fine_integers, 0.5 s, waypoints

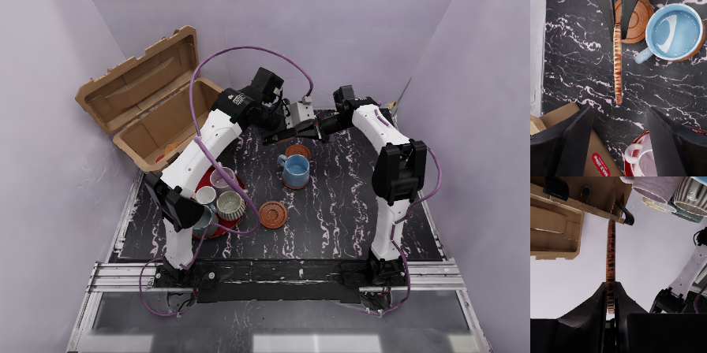R 422 -69 213, 2 86 -50, -91 -19 -37, 7. L 376 3 283, 42 -50 -76, -91 -19 -37, 49. Camera -125 23 852, 51 2 -86, 0 -100 -3
42153,-6859,21329,-18147,11889,6526,682,37608,336,28308,21066,-19390,10482,4890

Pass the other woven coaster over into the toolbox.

42145,-6848,21355,-18211,11801,6404,0,39714,-1777,24368,21061,-19525,10299,3329
